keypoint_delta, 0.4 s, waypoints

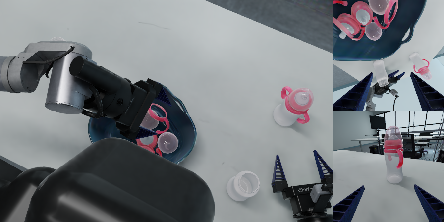R 348 959 188, -13 6 99, 99 5 13, 102. L -15 834 255, 54 84 0, 46 -30 83, 75. Camera 1037, 0 95 31, 100 0 0

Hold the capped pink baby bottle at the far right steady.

R478512542538520523549509479 L501491512519476511524493505
